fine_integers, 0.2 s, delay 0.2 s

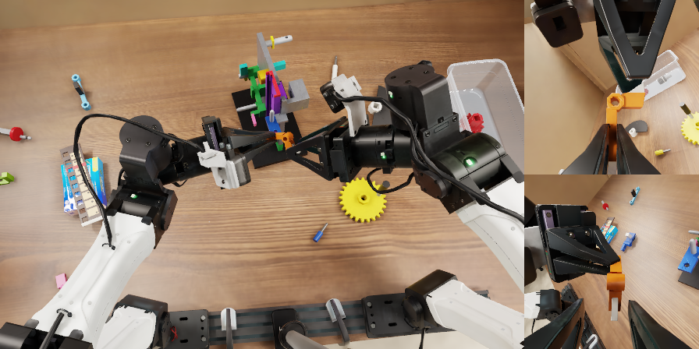R 227 -28 311, 29 82 -49, 63 -55 -55, 36. L 254 20 297, 21 -98 -2, -73 -15 -67, 7. Camera -41 47 891, 37 -2 -93, -8 -100 -1
22733,-2780,31090,-20924,-5933,-7252,3554,25421,1975,29703,9952,-17116,18492,711

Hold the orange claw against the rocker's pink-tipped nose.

23383,-1655,29645,-21161,-5638,-7227,3466,25421,1976,29696,9952,-17116,18492,0
